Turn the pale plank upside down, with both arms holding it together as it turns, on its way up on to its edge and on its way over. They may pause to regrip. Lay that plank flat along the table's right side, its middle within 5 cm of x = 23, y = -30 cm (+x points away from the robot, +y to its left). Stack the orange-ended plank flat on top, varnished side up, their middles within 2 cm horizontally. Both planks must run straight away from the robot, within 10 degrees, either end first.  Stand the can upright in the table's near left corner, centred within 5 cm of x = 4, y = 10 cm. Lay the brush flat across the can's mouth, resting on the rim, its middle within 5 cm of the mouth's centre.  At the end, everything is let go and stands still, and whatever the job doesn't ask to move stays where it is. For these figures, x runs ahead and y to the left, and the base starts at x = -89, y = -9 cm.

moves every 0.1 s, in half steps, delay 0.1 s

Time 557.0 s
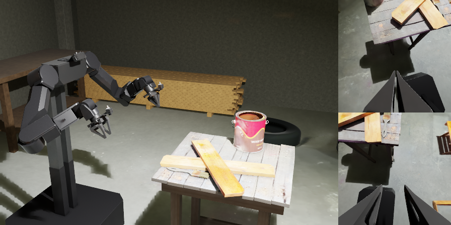C519 R428673650556581483472499404050e341661623 L487673761546582467441500420003e428672835

B520496500
B520496500
B520496500
B520496500
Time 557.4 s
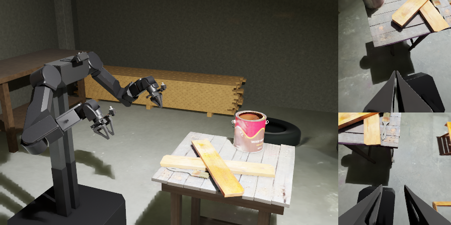C519 R432673647556581483472499404050e345661621 L491673759546582467441500420003e432672833

B520496499
B520496499
B521496500
B521497500
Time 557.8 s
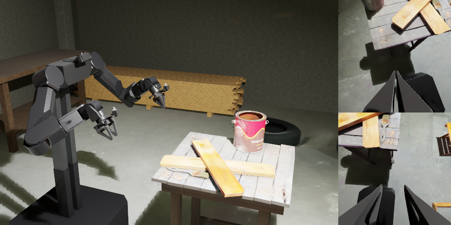C519 R436673645556581483472499404050e349661618 L495673756546582466441500420003e436672831

B521497500
B520497500
B520496500
B520496500
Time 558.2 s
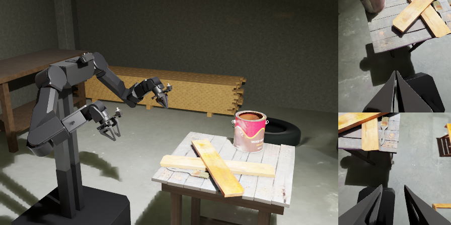C519 R441673643556581483472499404050e353661616 L500673754546582466441500420003e441672828

B520496500
B520496500
B520496500
B520496500
